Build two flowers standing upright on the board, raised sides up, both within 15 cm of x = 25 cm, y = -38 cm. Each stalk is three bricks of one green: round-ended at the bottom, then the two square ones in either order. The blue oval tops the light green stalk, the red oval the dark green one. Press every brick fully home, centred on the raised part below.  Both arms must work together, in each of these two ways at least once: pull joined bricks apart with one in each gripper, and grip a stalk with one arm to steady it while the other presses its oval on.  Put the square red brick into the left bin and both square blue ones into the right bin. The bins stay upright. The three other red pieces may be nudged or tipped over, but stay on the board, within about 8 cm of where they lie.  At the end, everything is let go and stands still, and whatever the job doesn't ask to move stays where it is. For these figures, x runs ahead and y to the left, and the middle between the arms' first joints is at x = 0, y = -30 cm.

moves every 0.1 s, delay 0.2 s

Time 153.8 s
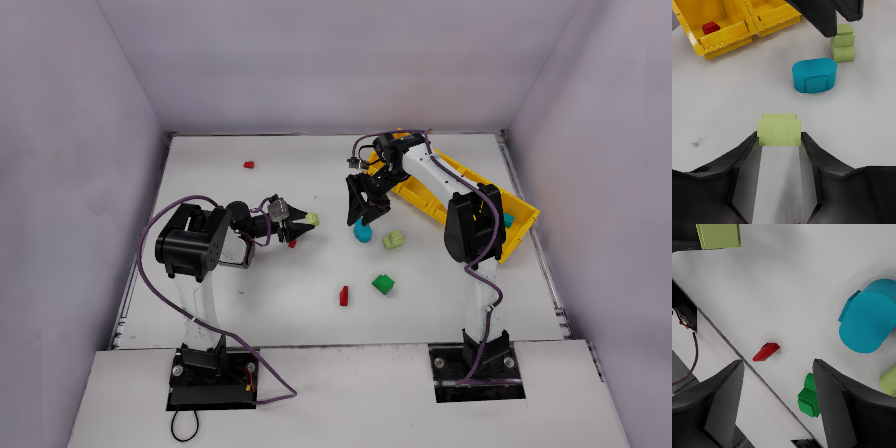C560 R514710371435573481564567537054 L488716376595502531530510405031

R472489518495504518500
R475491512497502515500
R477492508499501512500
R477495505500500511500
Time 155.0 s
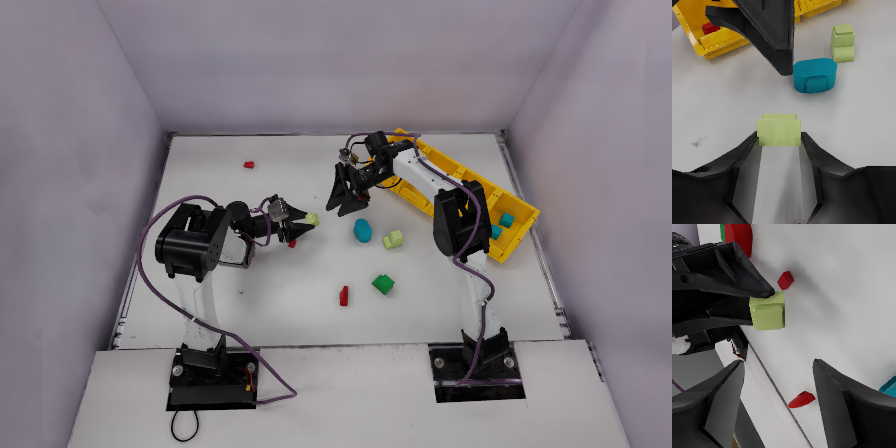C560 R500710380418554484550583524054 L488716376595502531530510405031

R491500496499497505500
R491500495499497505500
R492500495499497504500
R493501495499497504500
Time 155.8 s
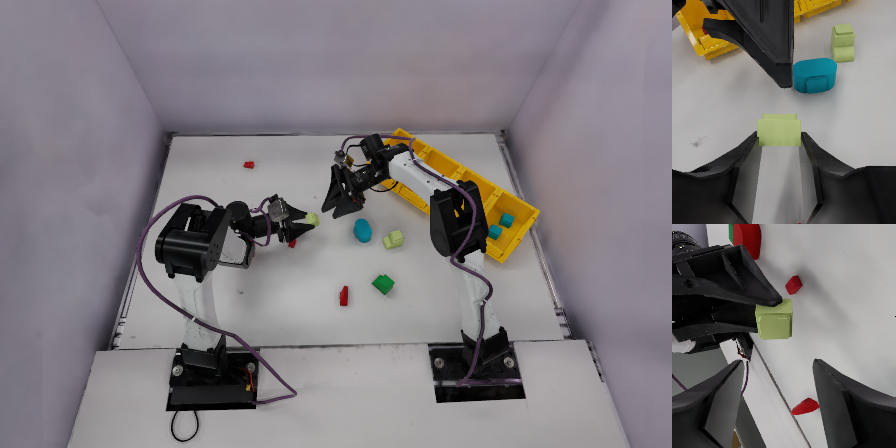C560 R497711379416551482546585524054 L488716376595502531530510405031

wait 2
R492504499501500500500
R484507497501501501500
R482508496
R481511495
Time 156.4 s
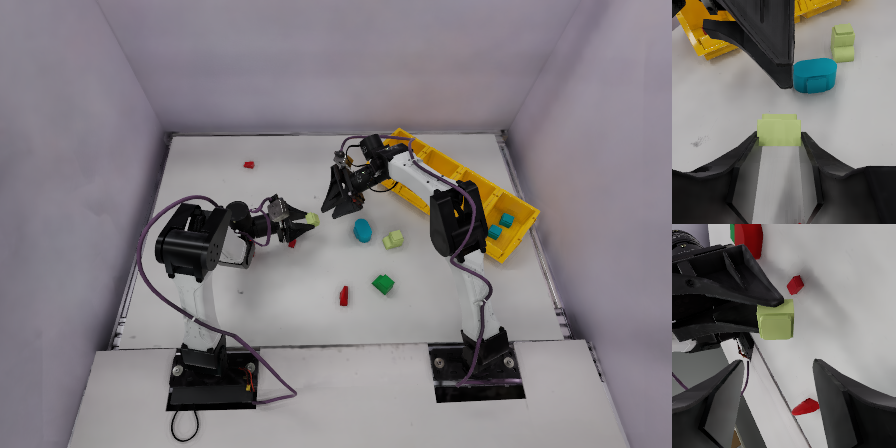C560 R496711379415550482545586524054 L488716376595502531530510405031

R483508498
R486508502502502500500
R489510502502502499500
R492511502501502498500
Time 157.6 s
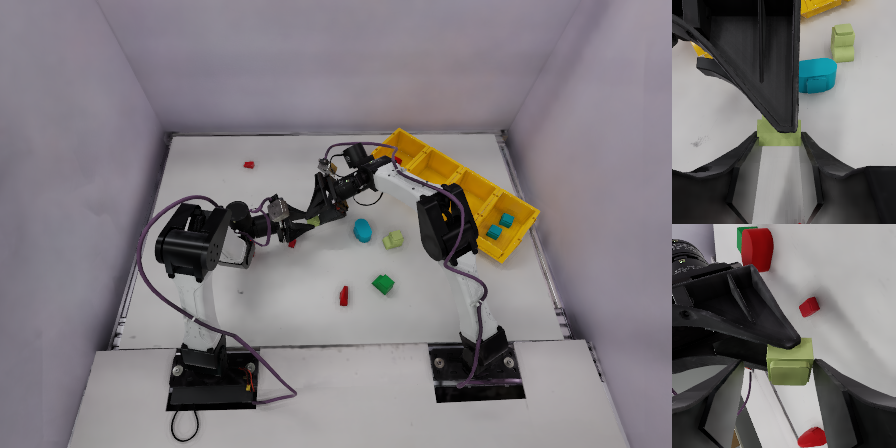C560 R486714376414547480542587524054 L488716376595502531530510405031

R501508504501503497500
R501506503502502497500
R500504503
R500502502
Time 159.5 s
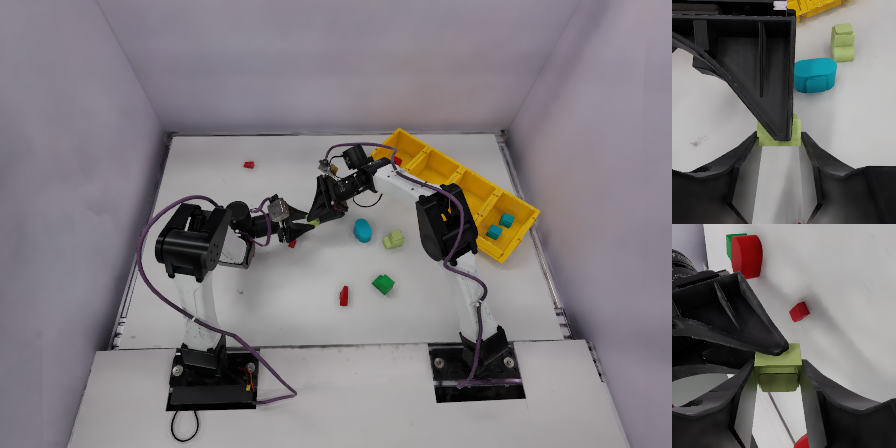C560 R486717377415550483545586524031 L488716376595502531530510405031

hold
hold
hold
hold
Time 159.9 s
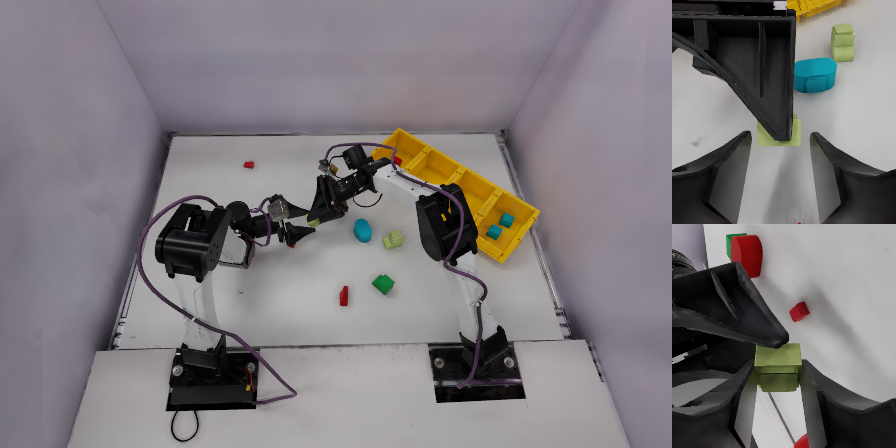C560 R486717377415550483545586524031 L488716376595502531530510405050

R513492503 L486499496
R526485505 L473500492
R527484506 L472499492
R535477506502500496490 L475496492500502505500
R542470507505500492490 L482492491501504510500
R542465505507500489490 L484491489500505513500
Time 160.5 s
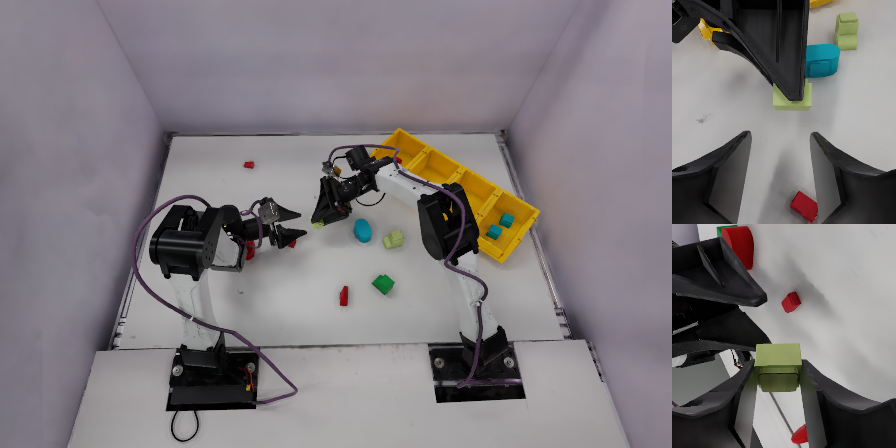C560 R490718376417552482548585522031 L481718375594503534534508406050

R546464502509500484490 L483494488498505517500
R551466498510500479490 L481502489494504521500
R553473494510501475490 L482508487490504524500
R555479493509501473490 L481509484489503527500
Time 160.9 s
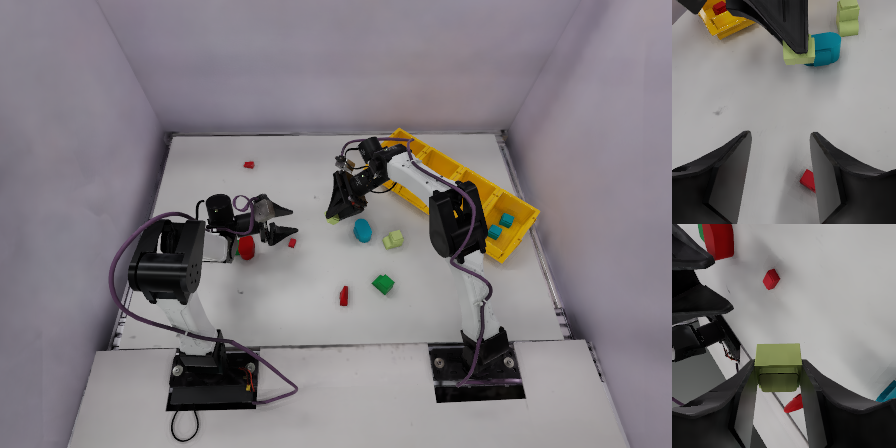C560 R500714378423562483558578524031 L476713374594513533531516406050

R556483492509502471490 L479508482488502530500
R556485493509502471490 L478506481489502532500
R557487493509502470490 L479504479489502532535
R557487493509502470490 L480505477489502531535
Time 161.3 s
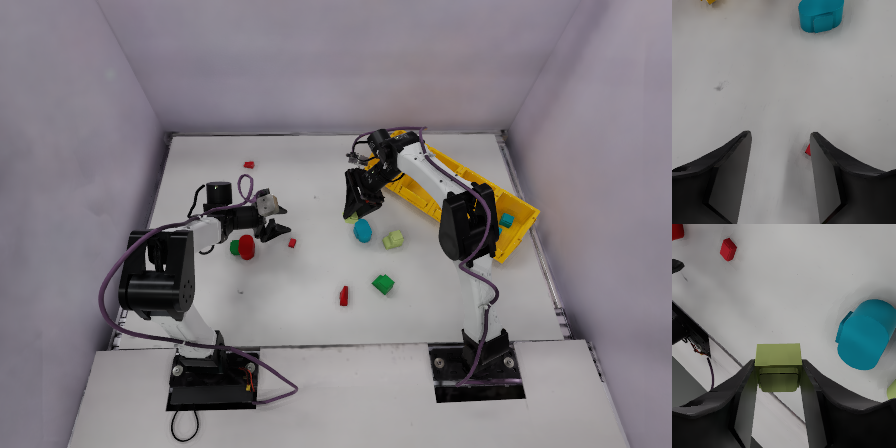C560 R513711376441580488575560528031 L472713375588535531526517405050

R559490492509502470490 L483504476489503530524
R561494490508502470490 L483500479490503529500
R561503488508502470490 L483496482491502528500
R560509489507502471490 L483495484492502527500
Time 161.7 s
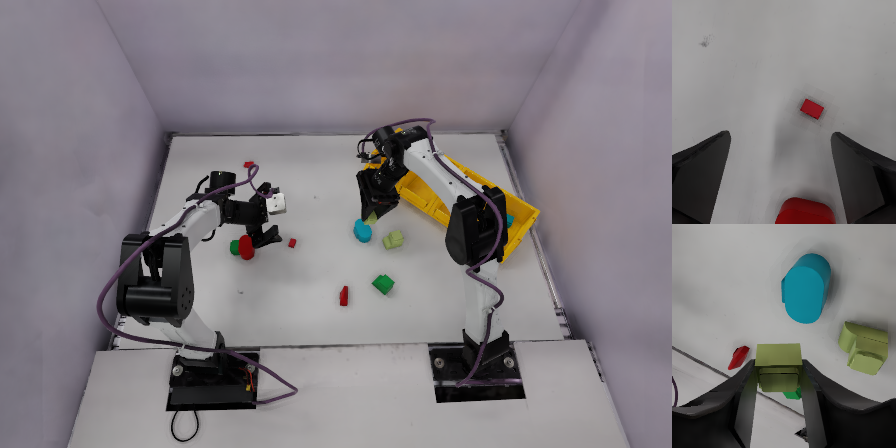C560 R526710374464593496588536531031 L466715372574562526521516403084

R549508494507502477490 L486496485494501521500
R535517501507502483490 L486496486494501521500
R523525507508501488490 L485496487494501521500
R516524507507501491490 L488493490495502518500
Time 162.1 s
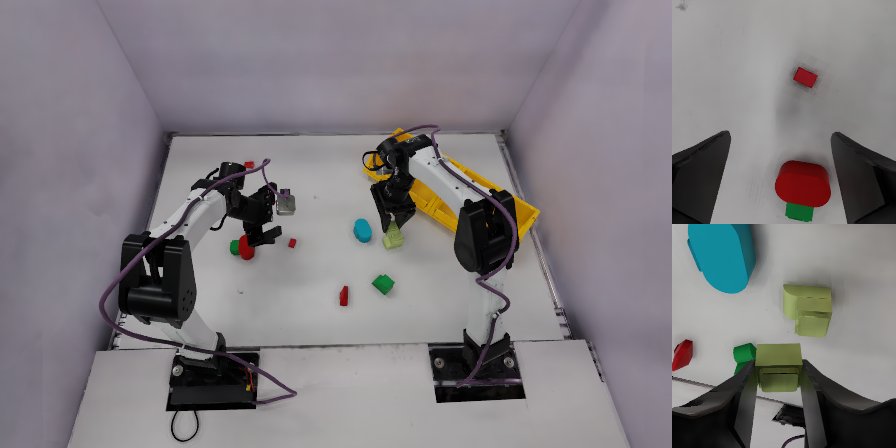C560 R540715369488599498595512530031 L462715370558579521516514402084

R512512509507501495490 L488493490494502520500
R507500511507501497490 L485497488492501523500
R505496508505501498490 L483499487491501526500
R506495505504501498490 L481499486491501528500
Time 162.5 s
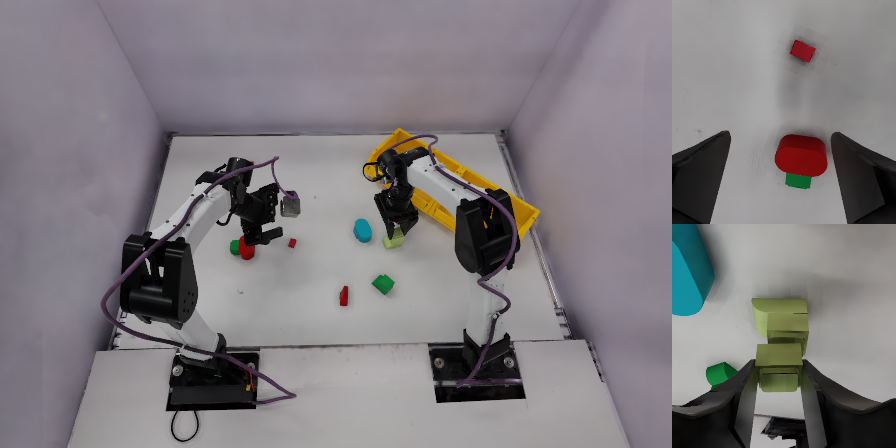C560 R544723369496600501595504530031 L459713368543588519513515402084

R506495503503501498490 L478499485491500529500
R506495502502501498490 L476499485491499529500
R506494501 L475499485491499529500
R505494500 L474499485491498530500
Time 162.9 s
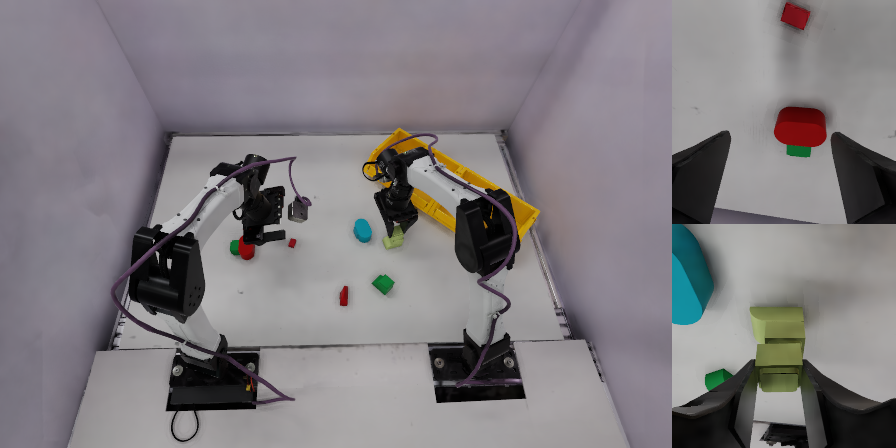C560 R544723371496600503595503530031 L456713367520597514507513401084

R503495500 L473502485491498530500
R503495499 L474503485491498530500
R502498499 L479502487493498523500
L483502490495498517500
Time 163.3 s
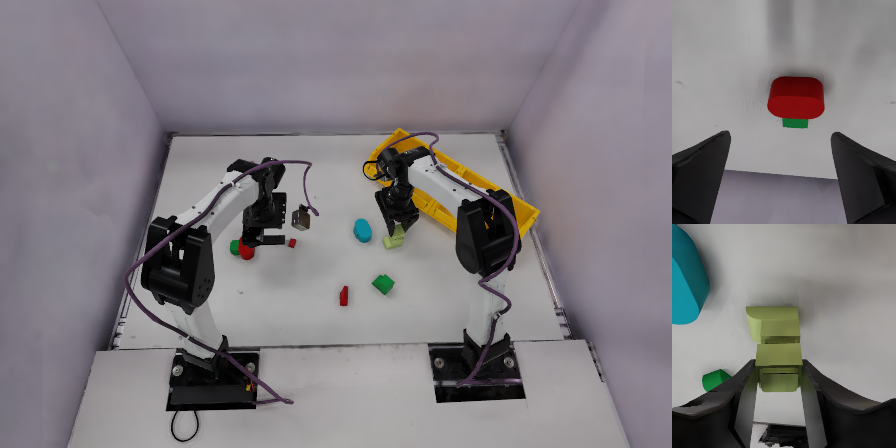C560 R544722371497600505595501530031 L451714365495600508504508400084

L487501493497498511500
L489503493497498509500
L491507492496499508500
L492509491495499507500
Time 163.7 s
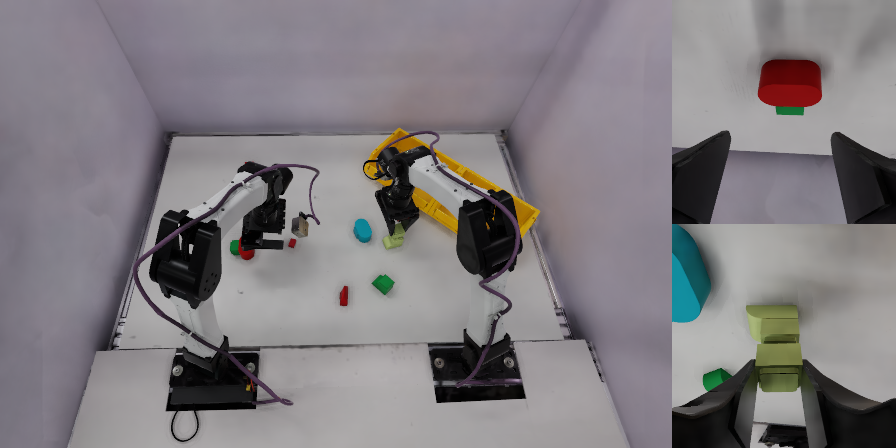C560 R544722371497600506595501530031 L447716364481598505503506400084

L493510491495499507500
L494510492496499506500
L495507492497499505500
L496505492497499504500
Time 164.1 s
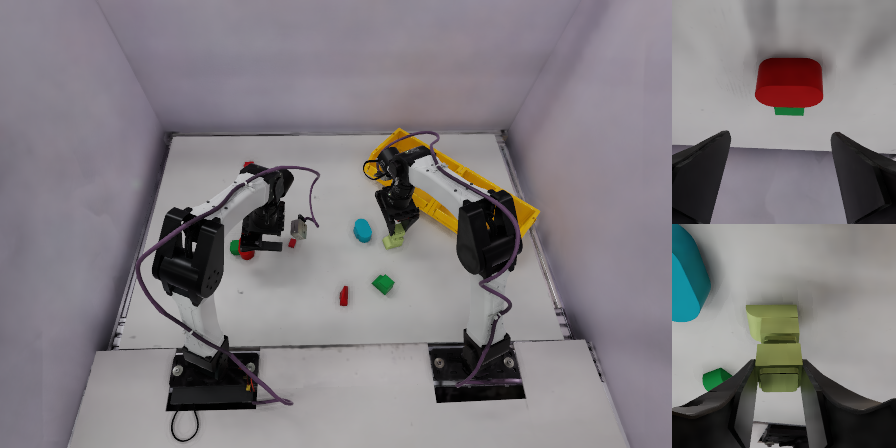C560 R545722371497600506595501530031 L446718364477597504503505400084

L497502492497499504500
L498501492497499504500
L498501492496499504500
L498501491496499503500
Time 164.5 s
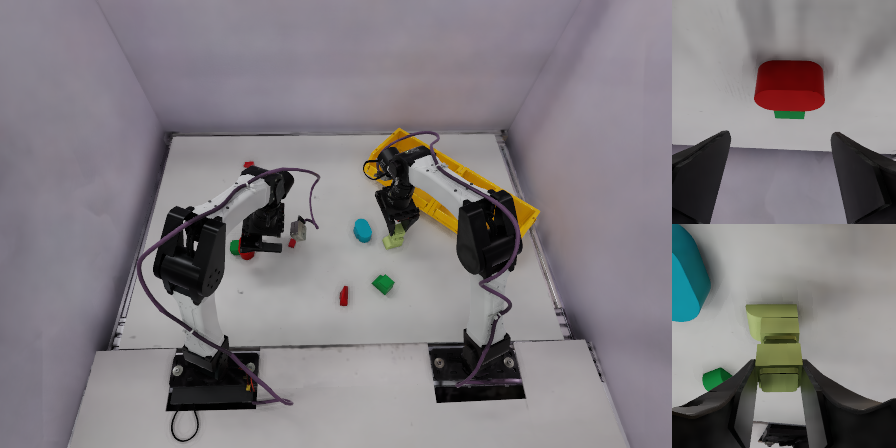C560 R545722371497600506595501530031 L445719364475597504504505400084

L497501492496499503500
L497499493497499502500
L498498495
L499499497
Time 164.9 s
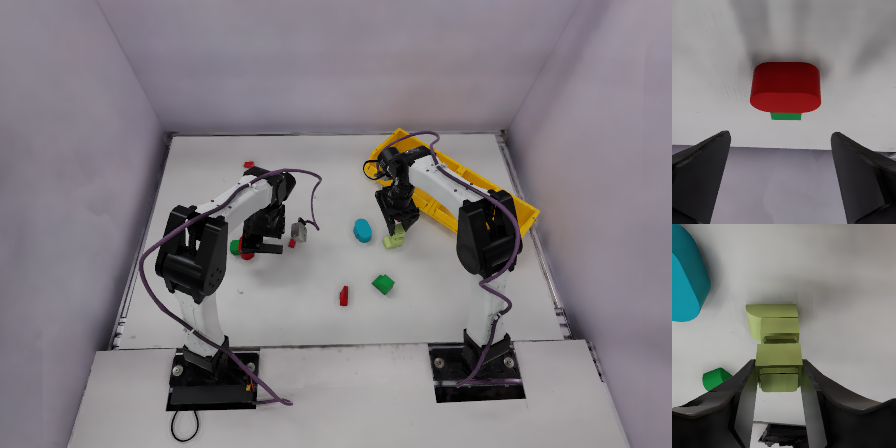C560 R545722371497600506595501530031 L445720363474596502504503400084

hold
hold
hold
hold
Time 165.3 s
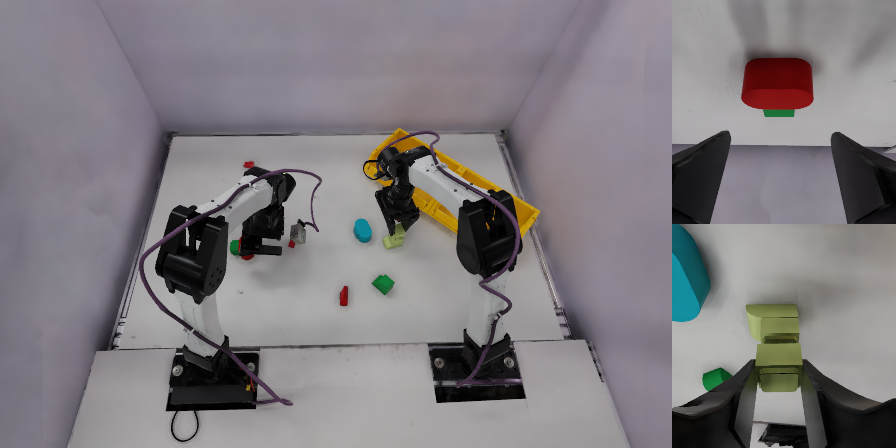C560 R545722371497600506595501530031 L445720362472596500505501400084

hold
R500501499 L498511503
R500500498 L496521504499499500500
R500500498 L496522504
R500501498 L494525503
R500502499499500500490 L494522503
R500502499 L493520503
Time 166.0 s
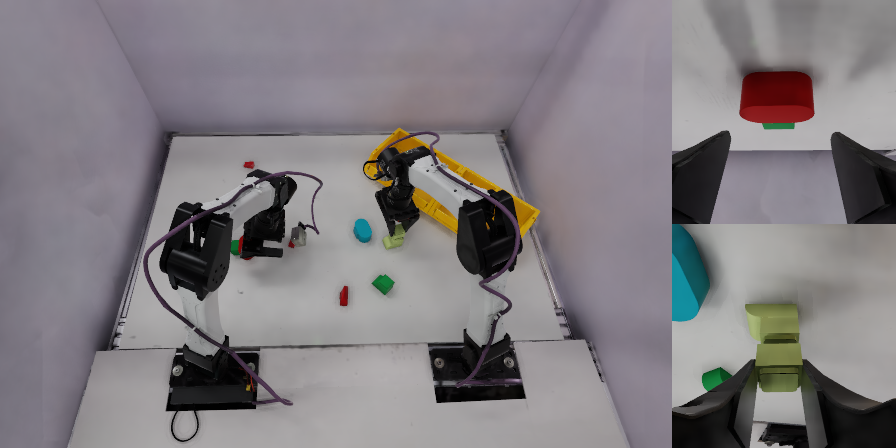C560 R545722371497600505595501530031 L445724362472596498505499400084

L493517504
R500503500 L493515504
R500503499 L493513504
R500504499499500499490 L493513504
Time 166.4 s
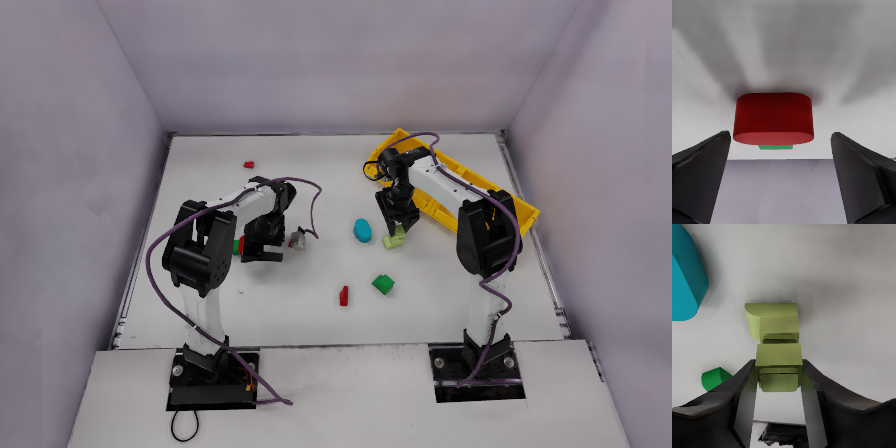C560 R545722371497600505595501530031 L444729362472596498505499400084

R500504499 L493512504
R500505500498500499490 L494509504
R500506500 L495506503
R500508500 L495504502
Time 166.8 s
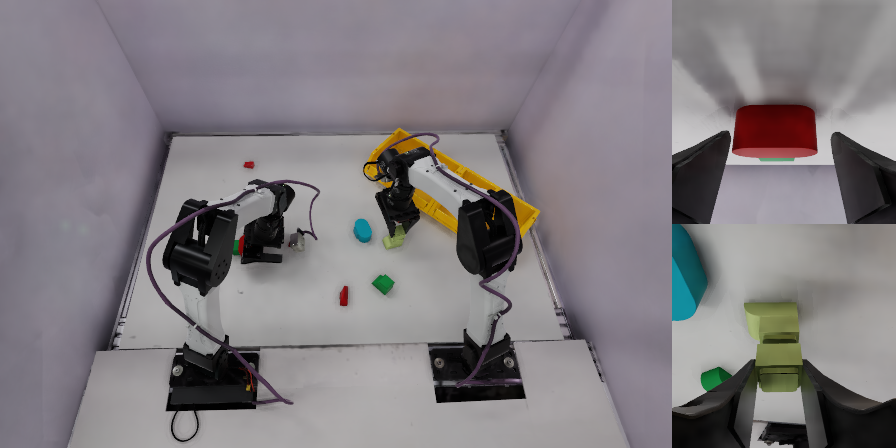C560 R545722370498600504595501530031 L443732362472596498506500400084

R500509500497500499490 L495504502
R500508500 L495503501
R500507500 L498501502
R500504501
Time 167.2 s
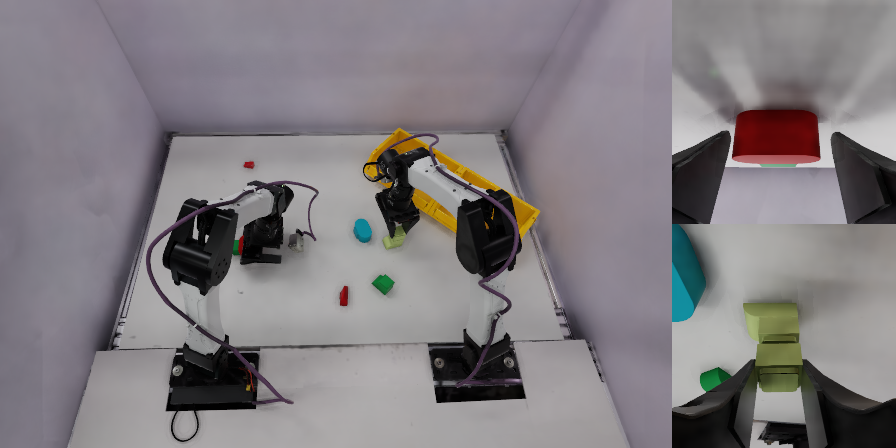C560 R545723370498600503595501530031 L442733362472596499506500400084

R499503501
R499503501
R499503501
R500503501
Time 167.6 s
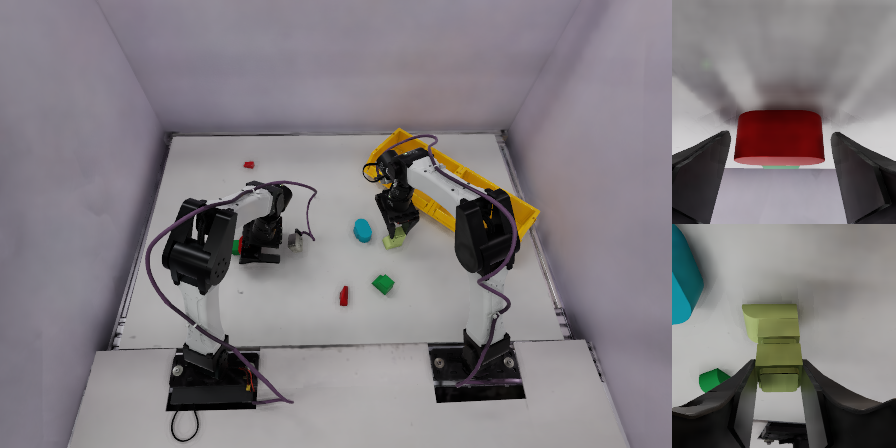C560 R545724370499600502595501530031 L442733363472596499505501400084

R500503501
R500503501
R500503501
R500503500
R500503500
R500503499
R500502501501500500490
R499501502503500501490
R498501503
R498501504
R498501505
R498501506
R497501507
R496501508
R497503507
R497504506
R498506505
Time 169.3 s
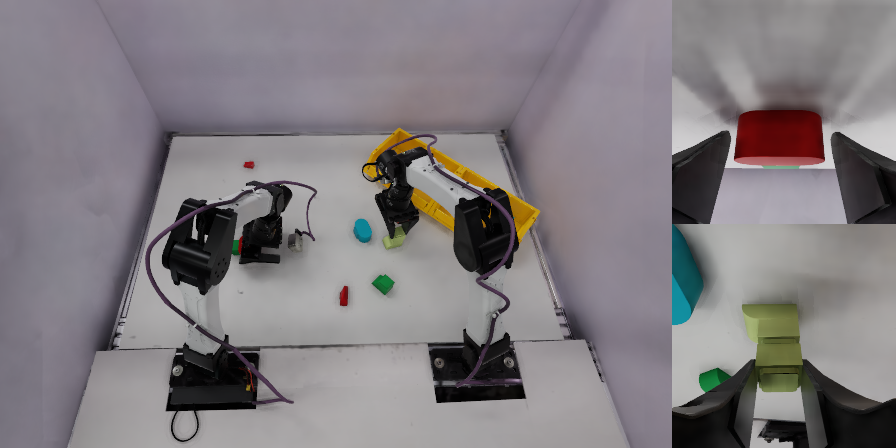C560 R545724370499600502595500530031 L442733363472596499505501400084

R498508504
R499511503
R499513502
R499513502
R499513502
R499513502
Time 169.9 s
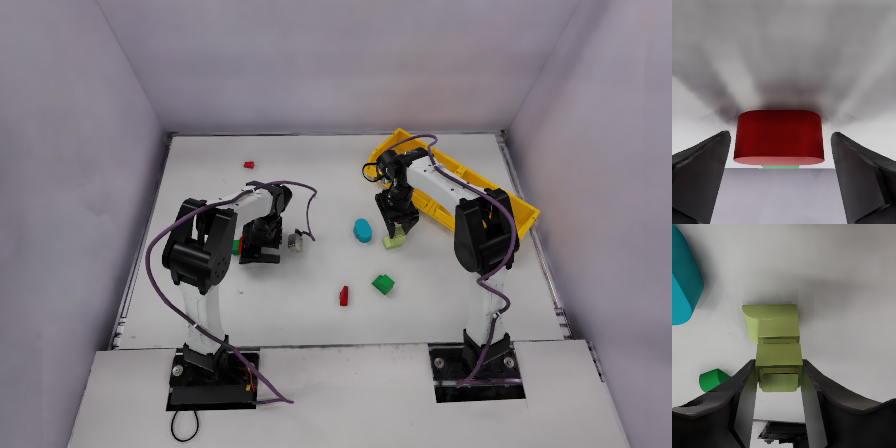C560 R545724370499600502595501530031 L442733363472596499505500400084

R499513502
R499513503
R499513503
R499513503
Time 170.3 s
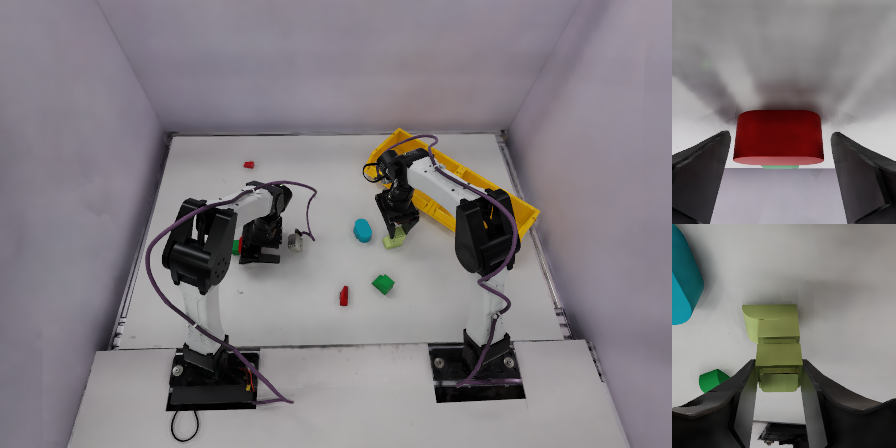C560 R545724370498600503595501530031 L442733363472596499505500400084

R498513503
R498513502
R498513503
R499513503
R499513503
R499513503
R499505501
R500497500500500500490
R500495500
R500493500
R499492502502500501490
R498492504504500502490
R498492505504500502490
R498492504504500502490
R498492504504500502490
R498492504504500502490
R498492504504500502490
R498492504504500502490
R498493504504500501490
R498493504504500501490
R499493503503500501490
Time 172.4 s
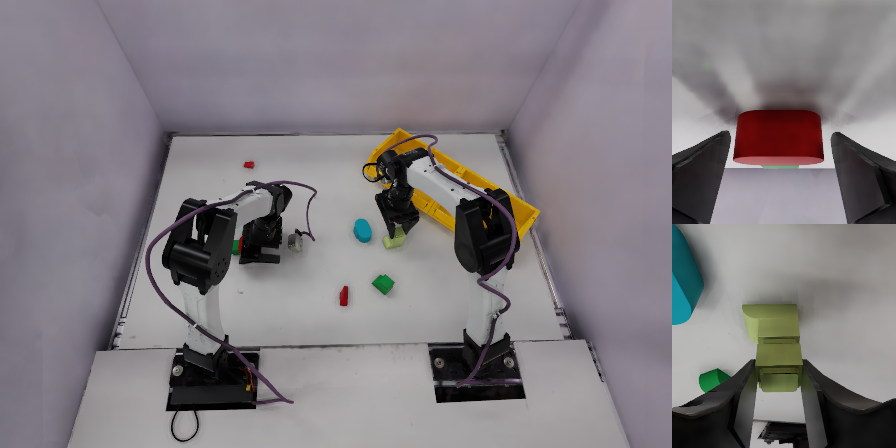C560 R545724370499600503595501530031 L442733363472596499505500400084

R500492501
R501493500
R500494499
R501495498
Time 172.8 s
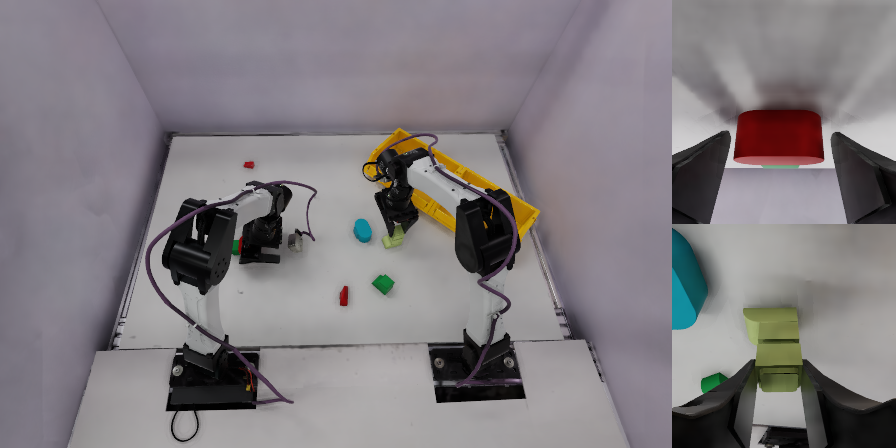C560 R545724371497600505595501530031 L442733363472596499505500400084

R501498498
R501499498
R501500498
hold
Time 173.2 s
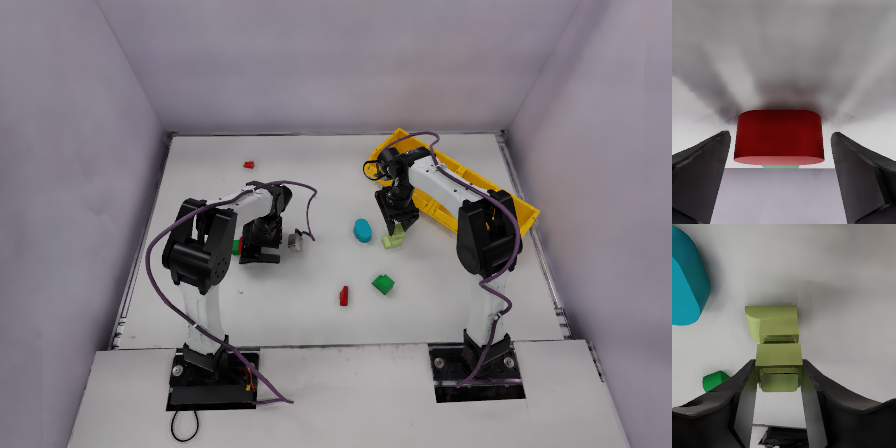C560 R544722372497600506595501530031 L442733363472596499505500400084

hold
R501500499
hold
R501501499
R500502499499500500490
R501503499
R501505498498500499490
R500506498
R500507498
R501508499497500499490
R501509499497500499490
R501509499497500499490
R500509499
R500509499
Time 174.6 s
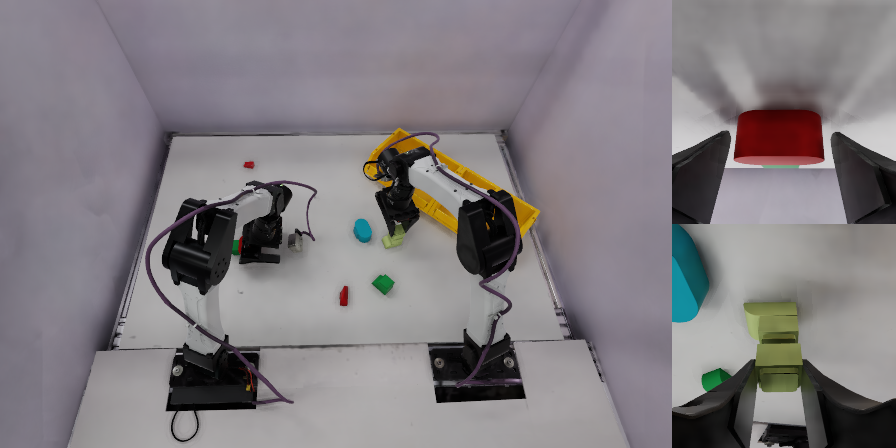C560 R545722371497600505595501530031 L442733363472596499505500400084

R500509499
R500509499
R500508499
R500505500
R499502500
R499502500
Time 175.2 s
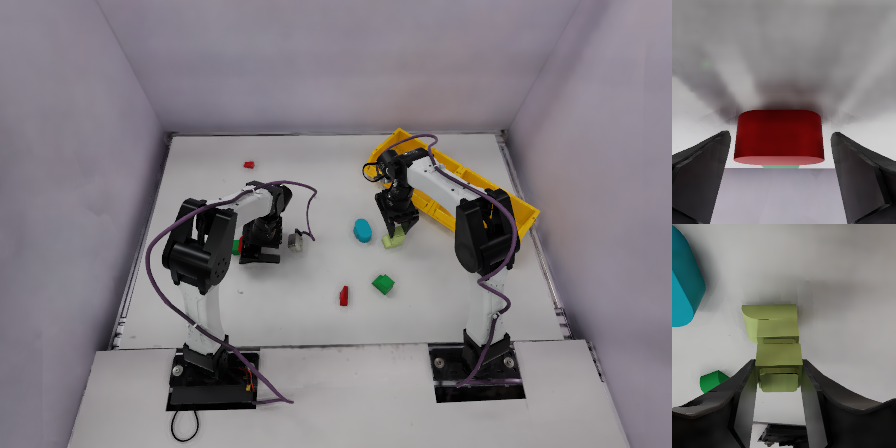C560 R545724371498600503595501530031 L442733363472596499505500400084

R500502500
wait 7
R499501501500499500490
R498501502501499500490
R498501503
R498501504
R498501505
R498501506
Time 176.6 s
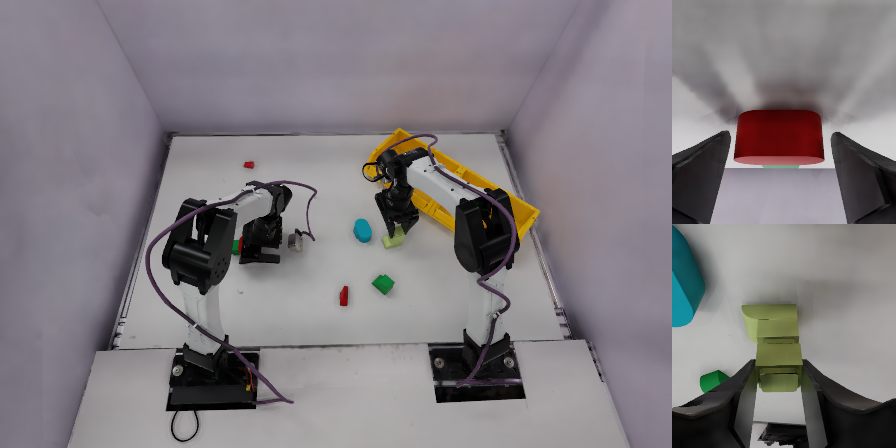C560 R545724371498600503595501530031 L442733363472596499505500400084

R498501506
R497501507
R497503506
R498504505
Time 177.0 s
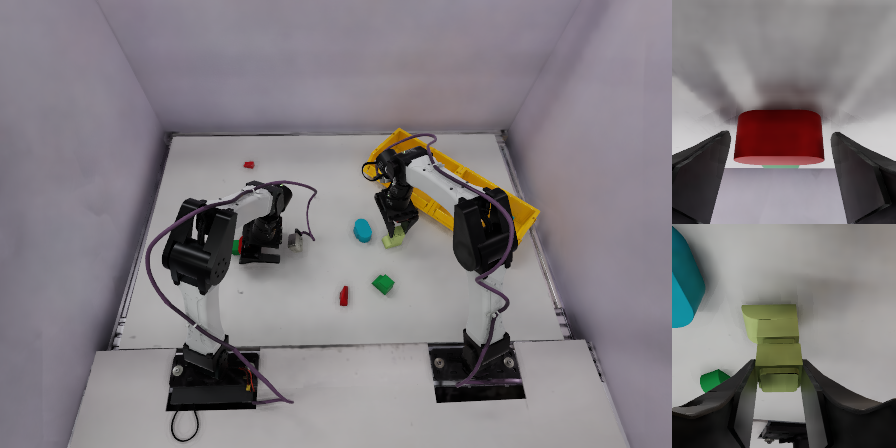C560 R545724371499600502595501530031 L442733363472596499505500400084

R499506504503499501490
R499508504503499501490
R499511503503499501490
R500513502503499501490
R500516502
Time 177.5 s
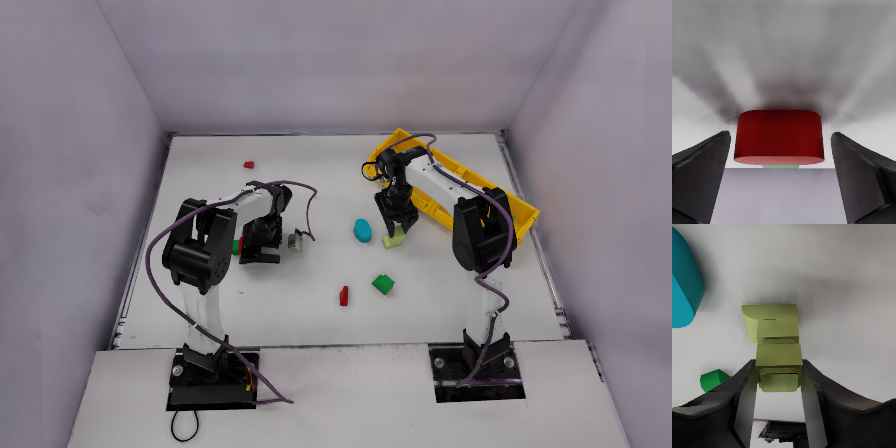C560 R545724371499600502595501530031 L442733363472596499505500400084

R500515502
R500515502
R500515502
R500515503
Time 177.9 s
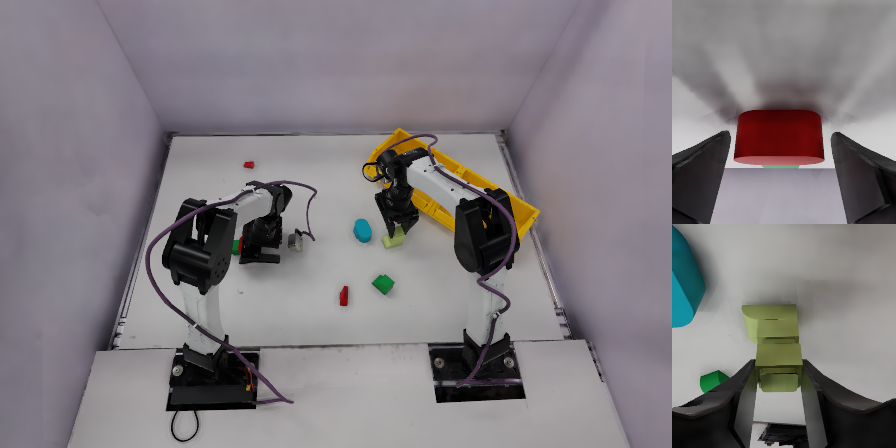C560 R545724371498600503595501530031 L442733363472596499505500400084

R500515503
R500515503
R499515502
R499515502
R500515502
R500515503
R500515503
R500515503
R500515503
R500506501
R499497500500500500490
R499495500
R500493501
R499493502502499501490
R498492505504499502490
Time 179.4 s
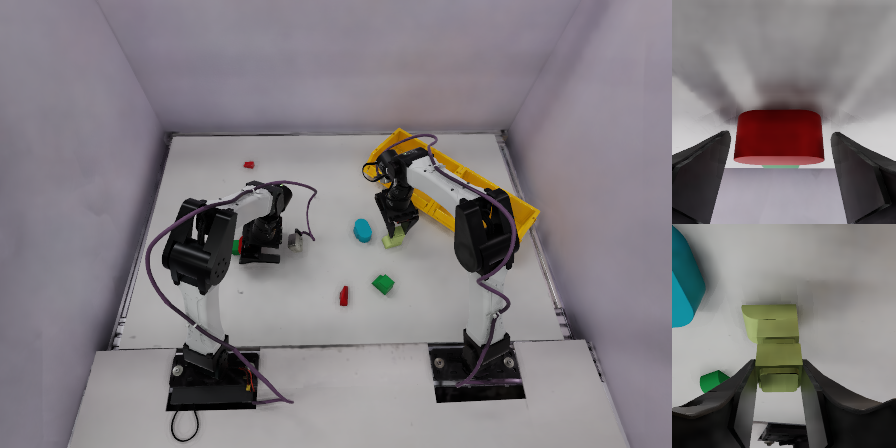C560 R545724371498600503595501530031 L442733363472596499505500400084

R498492505504499502490
R498492504504499502490
R498492504504499502490
R498492504504499501490
R498492504504499501490
R498492504504499502490
R498493504504499502490
R498493504504499502490
R499493503503499501490
R500493500
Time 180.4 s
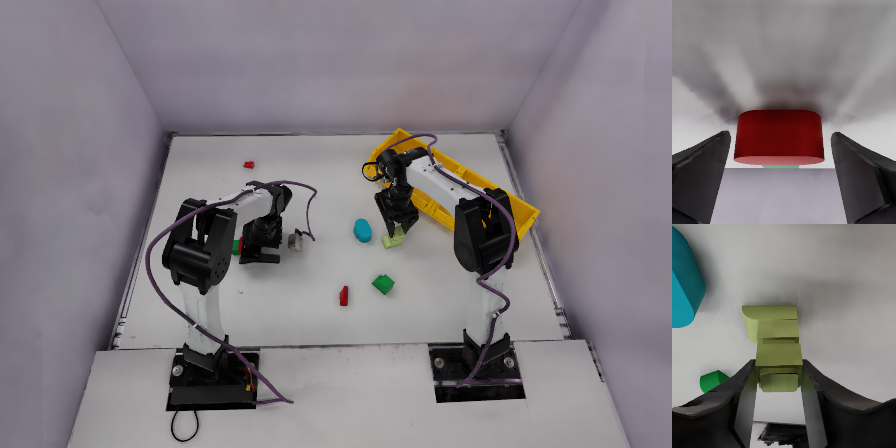C560 R545724371498600504595501531031 L442733363472596499505500400084

R500493499
R501495498
R501497498
R501499498
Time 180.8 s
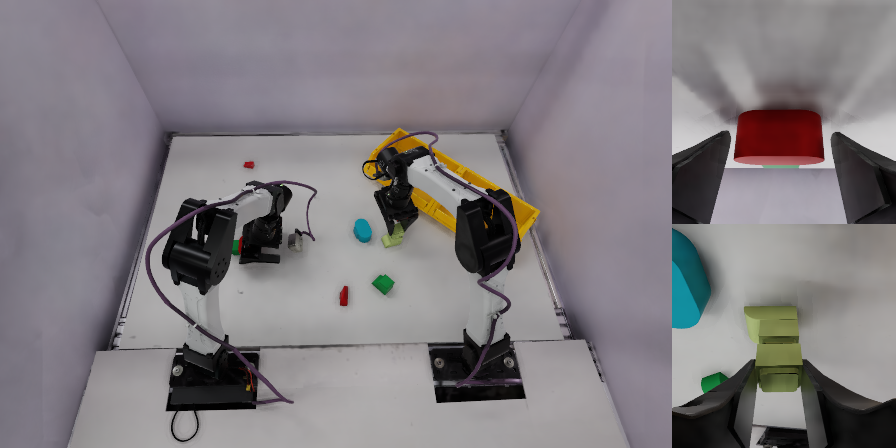C560 R544723372497600506595501531031 L442733363472596499505500400084

R501501498
R501501498
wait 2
R501501498
R501502498
R501503498498500499490
R501505498
R501506498
R500507499
